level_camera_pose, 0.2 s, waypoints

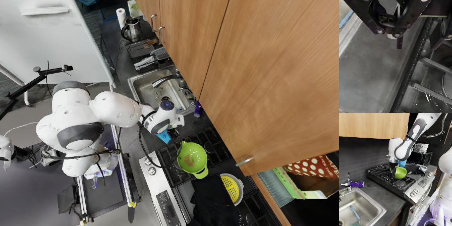R 4 1041 366, 4 99 -10, 74 -10 -67, 46. Camera 1357, 0 89 45, 100 0 0
R501760342504599490574490433046

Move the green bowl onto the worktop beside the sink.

R505755333503599489579491439047
